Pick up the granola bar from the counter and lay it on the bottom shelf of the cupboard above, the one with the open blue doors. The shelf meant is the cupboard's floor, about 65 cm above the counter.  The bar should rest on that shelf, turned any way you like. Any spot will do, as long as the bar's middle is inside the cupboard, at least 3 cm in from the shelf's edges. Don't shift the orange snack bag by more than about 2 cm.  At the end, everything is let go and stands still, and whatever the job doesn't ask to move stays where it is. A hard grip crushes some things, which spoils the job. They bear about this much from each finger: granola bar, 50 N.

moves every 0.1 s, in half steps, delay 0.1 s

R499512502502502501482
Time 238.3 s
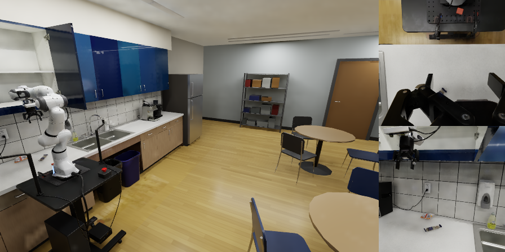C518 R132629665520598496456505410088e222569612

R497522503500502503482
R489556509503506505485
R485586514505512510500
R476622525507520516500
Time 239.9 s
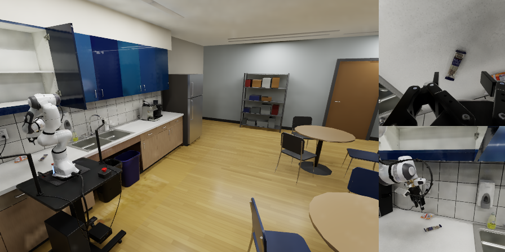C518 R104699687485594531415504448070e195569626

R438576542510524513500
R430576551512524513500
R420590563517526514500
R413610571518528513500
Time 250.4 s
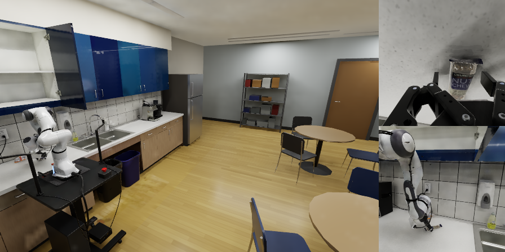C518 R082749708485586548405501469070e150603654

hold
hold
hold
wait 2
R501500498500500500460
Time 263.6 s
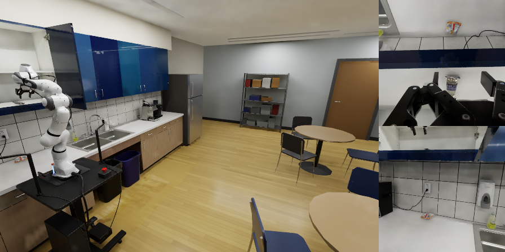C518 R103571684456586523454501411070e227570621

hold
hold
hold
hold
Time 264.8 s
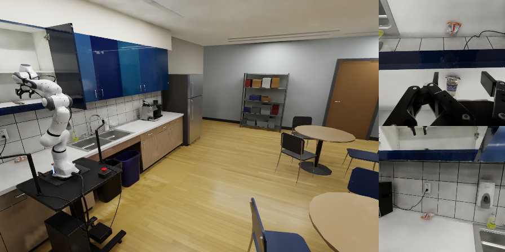C518 R103572684456587523454501411070e227570621

done
